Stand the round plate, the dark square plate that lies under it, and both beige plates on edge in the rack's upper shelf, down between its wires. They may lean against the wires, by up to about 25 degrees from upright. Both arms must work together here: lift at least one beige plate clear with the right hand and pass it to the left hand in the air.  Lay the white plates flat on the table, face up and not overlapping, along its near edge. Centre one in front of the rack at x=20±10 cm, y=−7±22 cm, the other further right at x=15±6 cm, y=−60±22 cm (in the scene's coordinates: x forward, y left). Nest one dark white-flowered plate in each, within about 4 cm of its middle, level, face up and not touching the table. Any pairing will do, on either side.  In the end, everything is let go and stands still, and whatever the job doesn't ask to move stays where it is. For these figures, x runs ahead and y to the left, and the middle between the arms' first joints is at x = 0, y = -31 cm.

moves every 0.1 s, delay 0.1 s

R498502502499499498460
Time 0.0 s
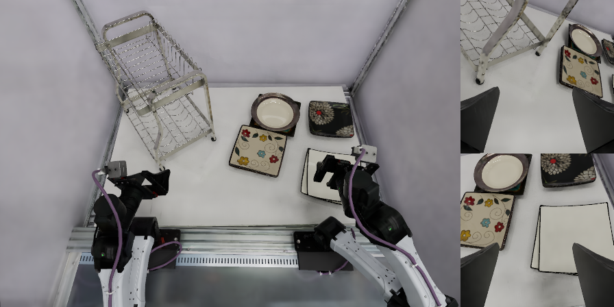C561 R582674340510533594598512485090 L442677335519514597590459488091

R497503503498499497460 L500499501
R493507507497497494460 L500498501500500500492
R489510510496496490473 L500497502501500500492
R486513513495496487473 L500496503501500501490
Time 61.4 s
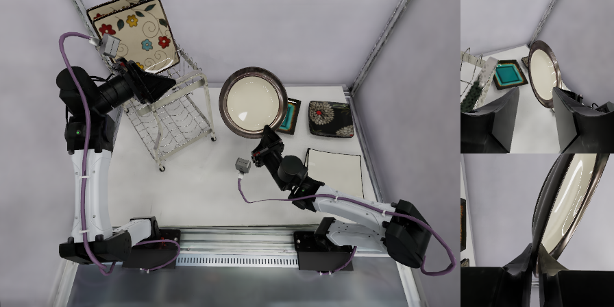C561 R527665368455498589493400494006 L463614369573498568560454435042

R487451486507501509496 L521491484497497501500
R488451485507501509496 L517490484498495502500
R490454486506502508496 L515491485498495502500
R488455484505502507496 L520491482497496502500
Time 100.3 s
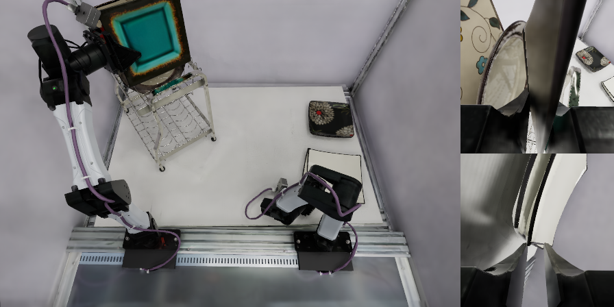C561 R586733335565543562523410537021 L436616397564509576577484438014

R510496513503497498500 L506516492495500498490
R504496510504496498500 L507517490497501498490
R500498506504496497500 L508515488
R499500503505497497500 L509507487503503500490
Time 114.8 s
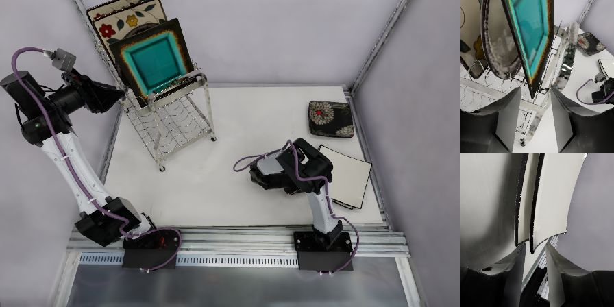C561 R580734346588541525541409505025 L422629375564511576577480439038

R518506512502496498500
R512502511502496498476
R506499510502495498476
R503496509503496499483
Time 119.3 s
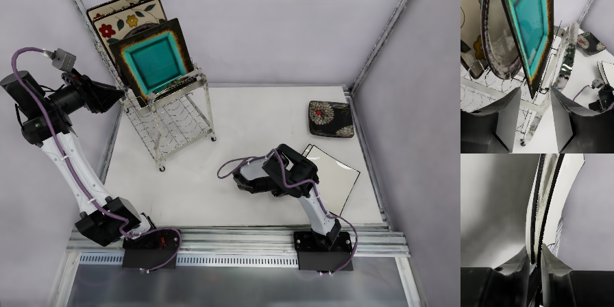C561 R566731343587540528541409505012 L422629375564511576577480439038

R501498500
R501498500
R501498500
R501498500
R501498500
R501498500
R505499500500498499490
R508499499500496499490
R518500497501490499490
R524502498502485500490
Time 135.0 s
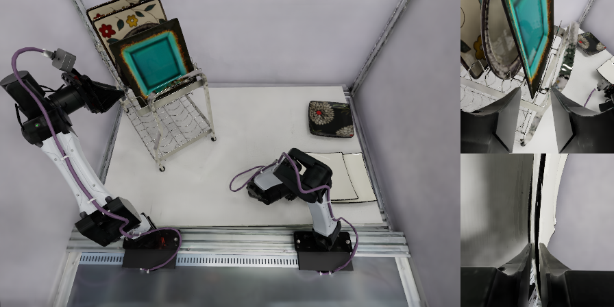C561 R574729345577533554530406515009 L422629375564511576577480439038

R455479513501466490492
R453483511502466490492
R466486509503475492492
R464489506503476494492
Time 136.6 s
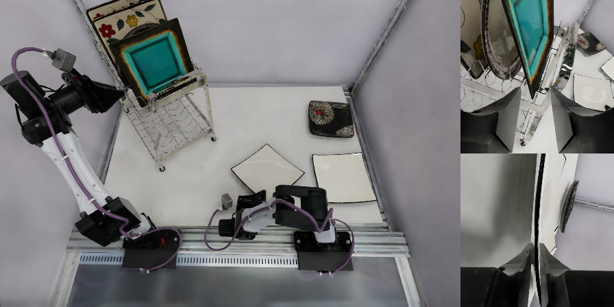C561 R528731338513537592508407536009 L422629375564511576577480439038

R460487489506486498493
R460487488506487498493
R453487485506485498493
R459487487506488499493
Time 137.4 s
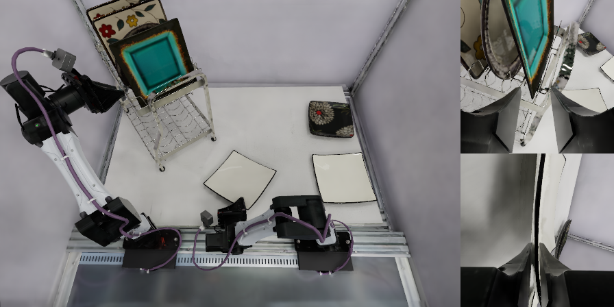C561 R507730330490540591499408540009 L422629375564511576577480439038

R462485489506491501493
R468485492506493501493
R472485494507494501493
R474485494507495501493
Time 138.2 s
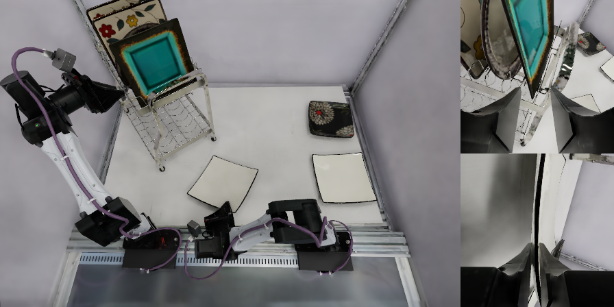C561 R494729326479542588491409541009 L422629375564511576577480439038

R480485495506498504493
R481485495506499504493
R484485496507499505493
R487486497507500505493
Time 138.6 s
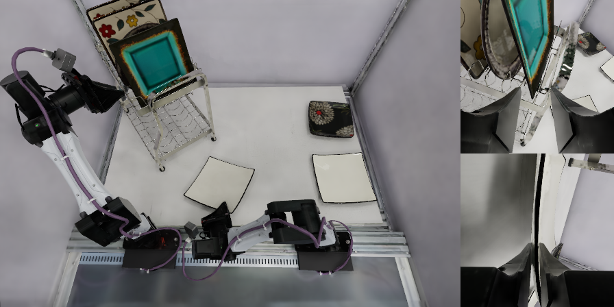C561 R491729325477543587490410542009 L422629375564511576577480439038

R489486497507500504493
R490486498507500504493
R491486498507501504493
R491486498507501504493
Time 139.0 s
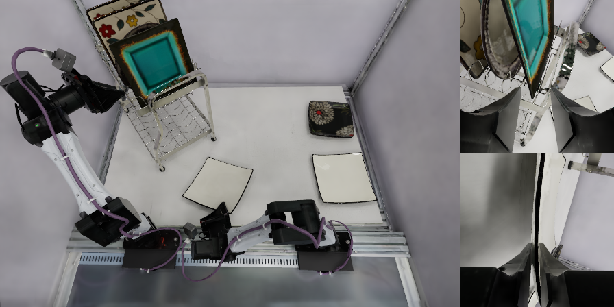C561 R490729324475543587489410541009 L422629375564511576577480439038

R494486500507502504493
R499487503507502503493
R503489505507503502493
R505490506506503501493
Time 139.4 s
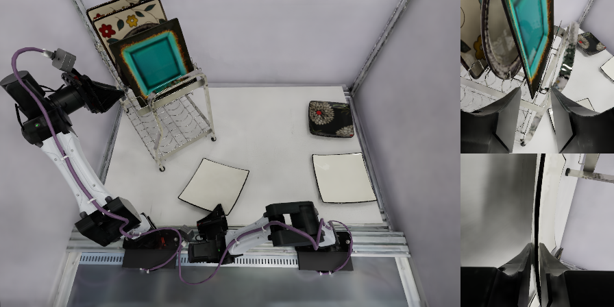C561 R487727323473541587492409540009 L422629375564511576577480439038

R505492505505502501493
R504495504503502500493
R503498503
R503500502
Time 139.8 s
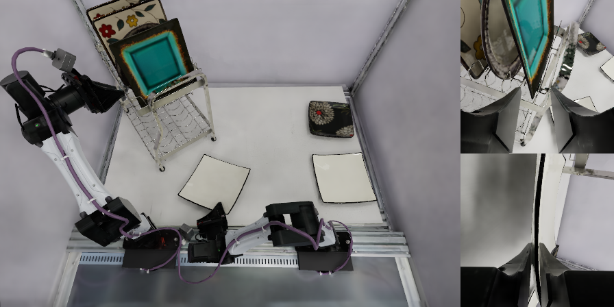C561 R488725324474537589493407536009 L422629375564511576577480439038

R503501501
R502501501
R502501501
R502501501
R502501500
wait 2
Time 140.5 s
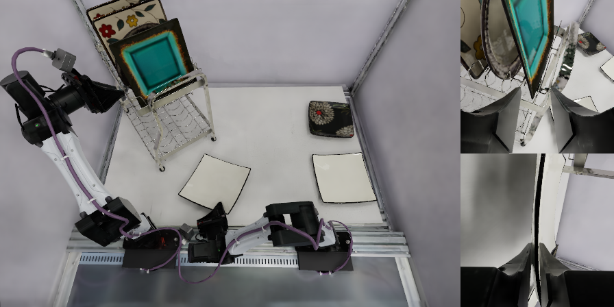C561 R488725324475537590493407536009 L422629375564511576577480439038

hold
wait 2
R501500499500497500493
R502499499500495500493
R505498498500489500493
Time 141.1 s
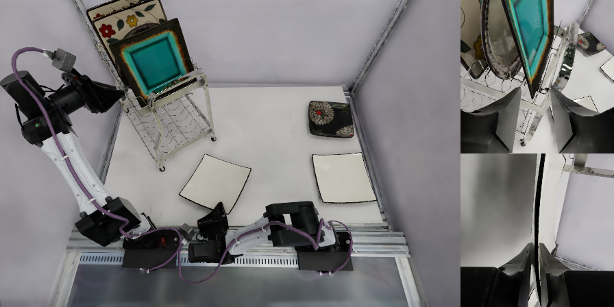C561 R489727324475537590491407535009 L422629375564511576577480439038

R503492497499484502493
R498489495498480505493
R489491492496477507493
R482504490495480508493
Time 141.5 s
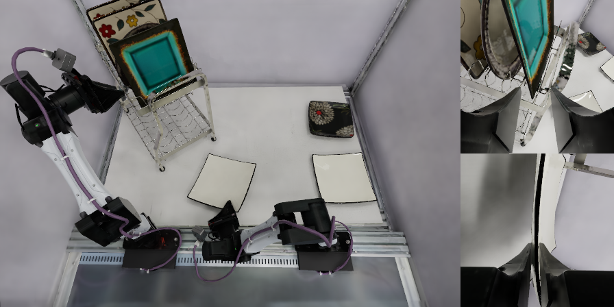C561 R497726326467535588482406530009 L422629375564511576577480439038

R478517489494482507493
R475526489494486508493
R476534489494489507493
R478535489493490506493
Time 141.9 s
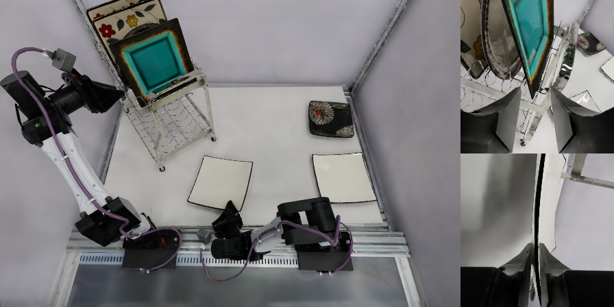C561 R497730325460534585482406528009 L422629375564511576577480439038

R481530489493491505493
R481520489492491506514
R483518489492491504512
R485517489492490502510
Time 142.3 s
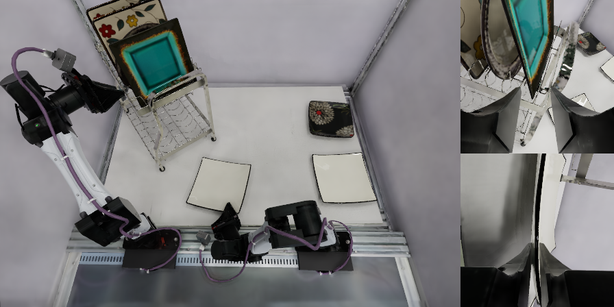C561 R495733325459531586486405528020 L422629375564511576577480439038

R486518490492490501500
R487518490492490500500
R488519490492490500500
R490517487492491499500
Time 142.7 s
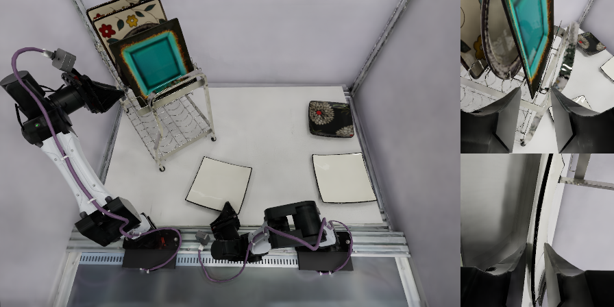C561 R495733325458530586487405528021 L422629375564511576577480439038

R492514484492491499500
R496507477493492499500
R502503471493492499500
R508496468493494499500
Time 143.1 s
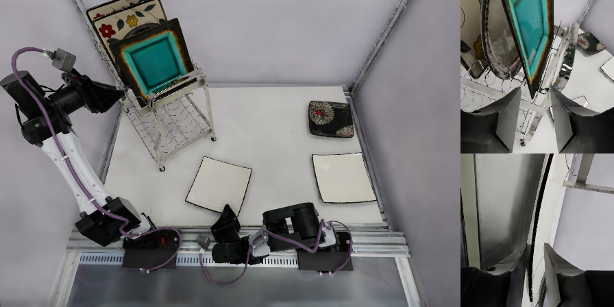C561 R495735321455532583485405528021 L422629375564511576577480439038

R512488469493496500500
R514474481492500502540
R517467493492503502540
R523460513490509504540
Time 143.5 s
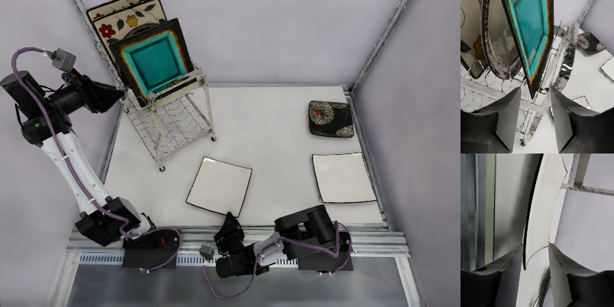C561 R498728314452532582487405530058 L422629375564511576577480439038

R526459525487513505522
R530464535484516506517
R532469541483518507507
R533480536482515507500
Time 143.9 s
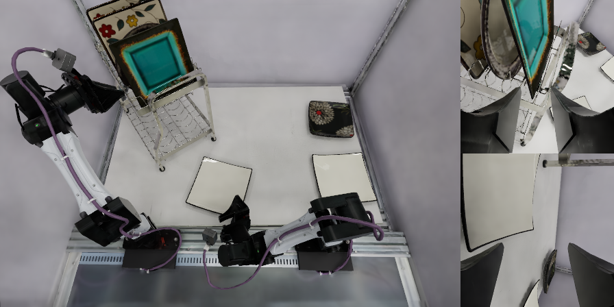C561 R504713323461532587502406535079 L422629375564511576577480439038

R530490530480512506500
R522499520481508505500
R520502519480508506500
R521504520479508508500
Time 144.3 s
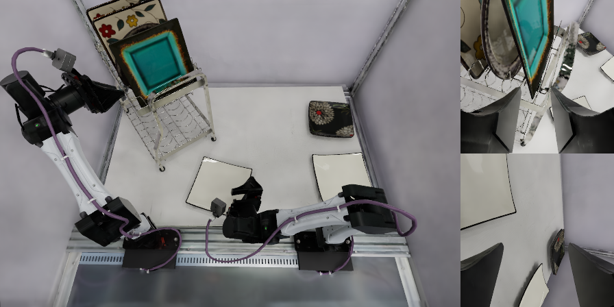C561 R515704336476536590519411541080 L422629375564511576577480439038

R518505516480507508500
R520505517480508510500
R519508517479508511500
R514510513480506509500
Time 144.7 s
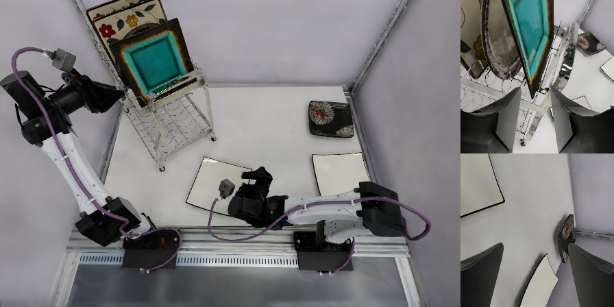C561 R524703344485543589531416545080 L422629375564511576577480439038

R518511515479508510500
R518512514479508511500
R514512510480506511500
R518513512480508512500
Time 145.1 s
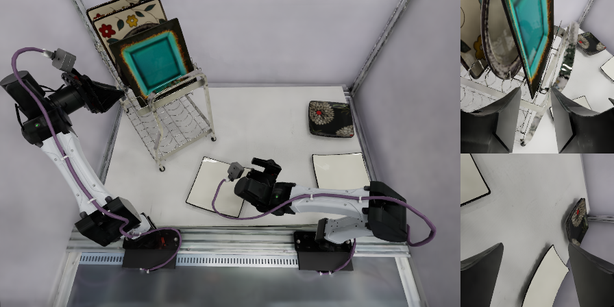C561 R533704353497551586543423547080 L422629375564511576577480439038

R517514512479508513500
R512513508481506513500
R516513510480507514500
R516515509480507515500
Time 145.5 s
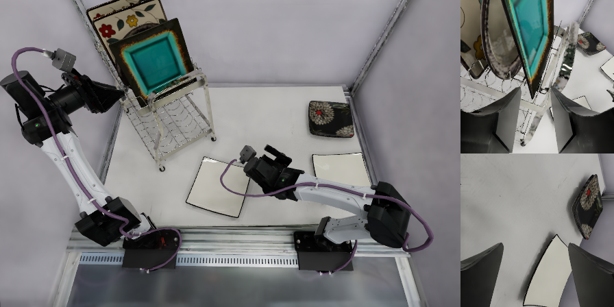C561 R541705359505558581553430547080 L422629375564511576577480439038

R511513507481506514500
R515513509481508515500
R514516508480507516500
R511518506481505515500
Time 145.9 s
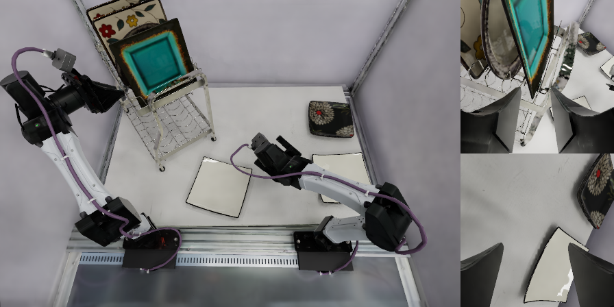C561 R550707365511565575564438545080 L422629375564511576577480439038

R516519507480507515500
R515519507480506516500
R511516507482505516500
R516517507482507516500
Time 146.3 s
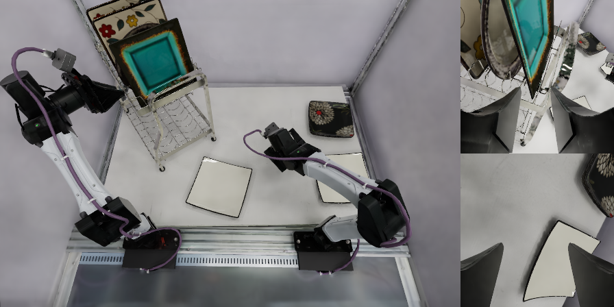C561 R563710372517575564576449539080 L422629375564511576577480439038

R515517506482506517500
R513516506483505517500
R518516507483506518500
R518517506483505519500
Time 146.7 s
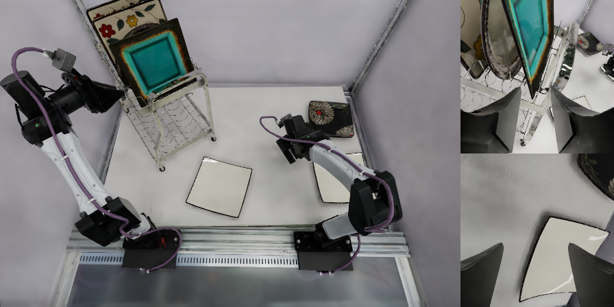C561 R573714377520582554584457533080 L422629375564511576577480439038

R516516506484505519500
R518516506484506519500
R517516505485505520500
R518515505485506520500
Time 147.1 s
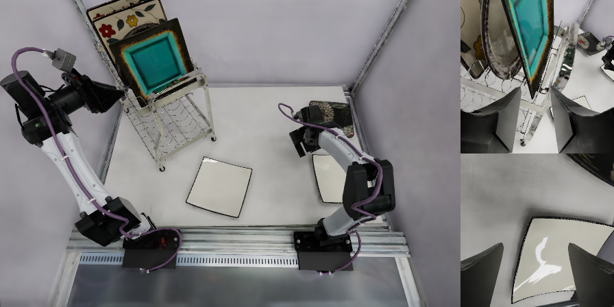C561 R585718382520588542591467526080 L422629375564511576577480439038

R521515504486506521500
R520515503486506521500
R520515503487507522500
R506511499490504520500
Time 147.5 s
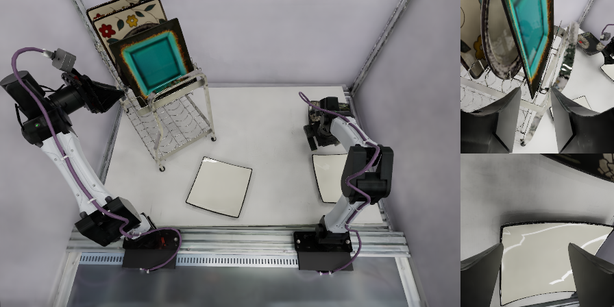C561 R598721385519593532595475518080 L422629375564511576577480439038

R505511498491503520500
R502510497491503520500
R505510500492504520500
R506510499493505519500
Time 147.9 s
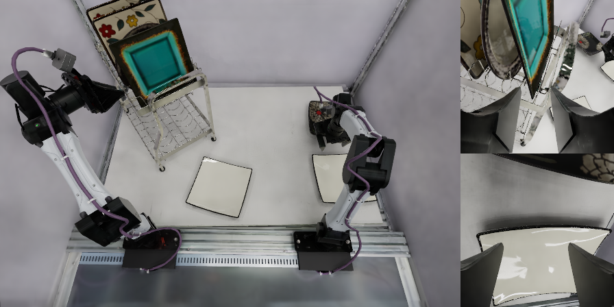C561 R608725388515596524598483511080 L422629375564511576577480439038

R499508495494503518500
R492507496495501517500
R488506498496500517500
R487507498497501516500
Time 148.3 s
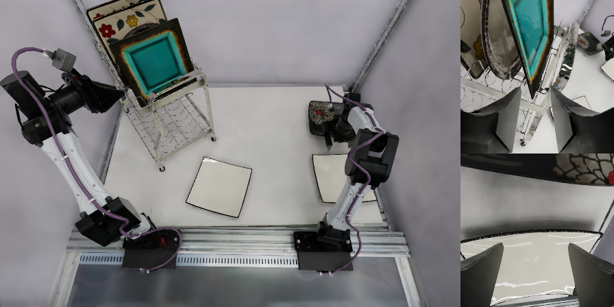C561 R613728388512597519599486507080 L422629375564511576577480439038

R488507497497501516500
R488507496497501516500
R488506498498501516500
R488506499498501516500
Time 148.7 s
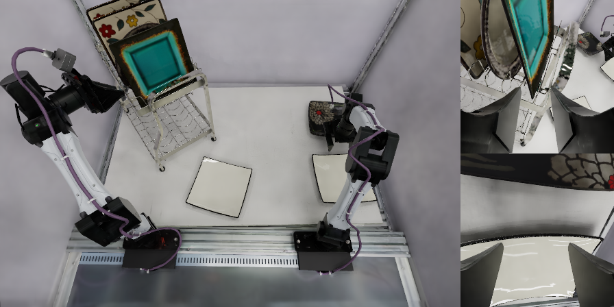C561 R616730389511598517599488505080 L422629375564511576577480439038

R486504498498501515500
R484502498499500515500
R482500497499500515500
R481499497500500515500
